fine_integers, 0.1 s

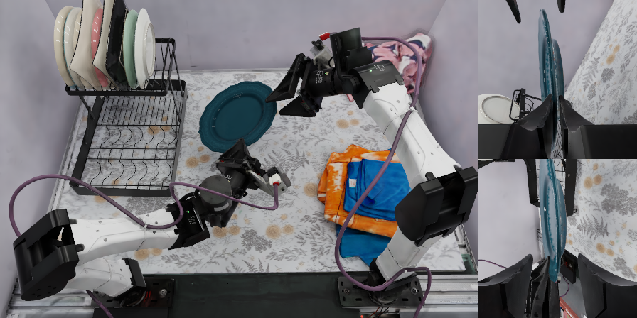R 356 -55 314, 35 75 -56, -2 -59 -81, 50. L 272 25 271, 89 -45 0, -22 -44 -87, 5. Camera -185 18 964, 52 2 -86, 0 -100 -2
35597,-5485,31369,-21765,2144,-3784,5019,27208,2472,27050,-14236,13643,-18823,526

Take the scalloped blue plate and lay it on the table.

36351,-4699,30067,-21767,2252,-3827,4049,27208,2472,27050,-14236,13643,-18823,0
